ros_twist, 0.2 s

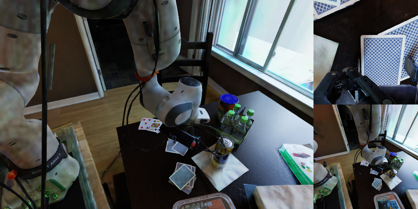R 481 -85 6, -1 1 -100, -35 94 1, 71. Camera 155 -425 624, 39 67 -63, 85 -53 -3

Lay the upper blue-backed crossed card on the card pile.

twist: {linear: {x: 0.002, y: 0.000, z: 0.002}, angular: {x: 0.00, y: 0.02, z: 0.00}}
gripper: {position: 0.030}
